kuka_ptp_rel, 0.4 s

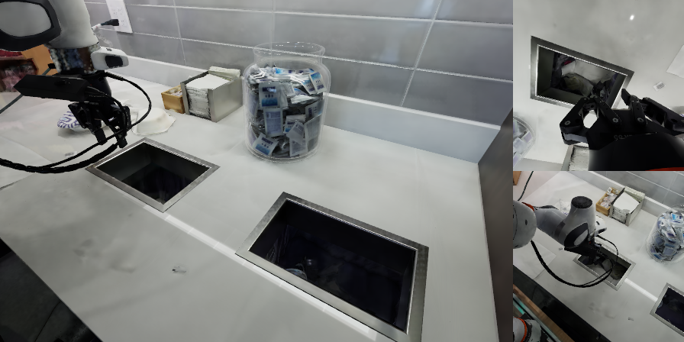R joints -11 -1 13 -142 0 142 -20, 470 18 68, -1 0 -100, -37 93 0, 53. Camera 245 -575 381, 64 46 -61, 58 -82 -1

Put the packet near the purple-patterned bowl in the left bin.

PTP_REL {A1 4.11, A2 -1.22, A3 3.35, A4 -2.13, A5 0.31, A6 1.14, A7 -7.46}
GRIP(60.0)
